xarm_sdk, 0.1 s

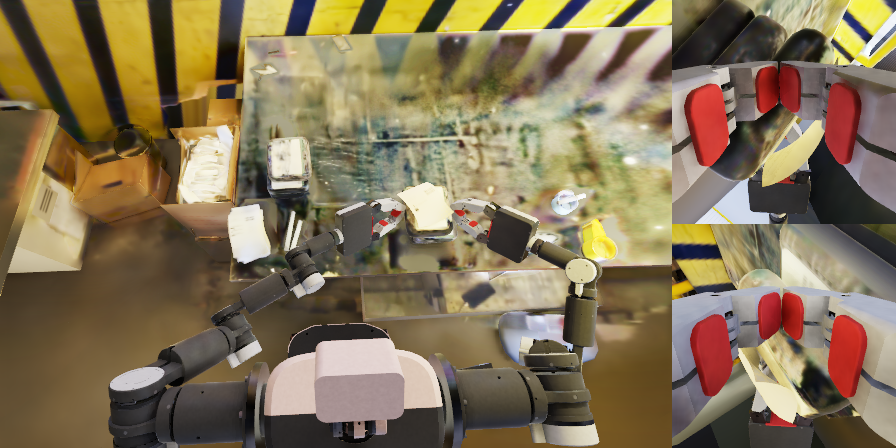R 545 -389 151, 66 60 -45, -57 1 -82, 12. L 550 -218 145, 45 -83 -33, 58 -2 82, 12. Camera 72 30 1251, 36 -2 -93, -5 -100 0
right.set_servo_cartesian([545.4, -389.1, 151.2, -118.6, 20.6, -58.4])
right.set_gripper_position(95)
left.set_servo_cartesian([550.2, -218.1, 145.3, 112.0, 28.1, 39.1])
left.set_gripper_position(95)

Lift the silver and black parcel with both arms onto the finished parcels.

right.set_servo_cartesian([544.2, -391.8, 150.4, -118.4, 20.4, -58.2])
right.set_gripper_position(97)
left.set_servo_cartesian([549.2, -222.3, 145.2, 111.8, 27.8, 38.9])
left.set_gripper_position(94)
